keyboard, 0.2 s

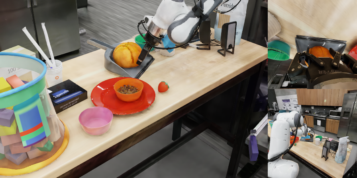R 35 683 1286, -39 91 15, -32 2 -95, 88. Camera 721, 0 55 84, 100 0 0

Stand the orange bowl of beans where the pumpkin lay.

> d18 r20 s23 k1 l1 x1
